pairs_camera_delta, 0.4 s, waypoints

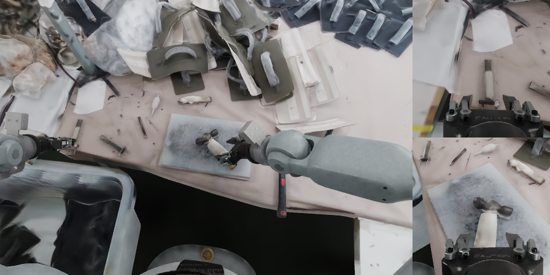R 50 38 872, -46 1 89, 63 -70 34, 65. L -470 8 898, 4 -9 100, 100 6 -3, 56. Camera 870, 0 -42 -91

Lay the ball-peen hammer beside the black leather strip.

R: position x=-14 y=+0 z=+17 rotation rx=-3.4 ry=+7.9 rz=+5.4 grip=-1 | L: position x=+0 y=+0 z=+0 grip=+1
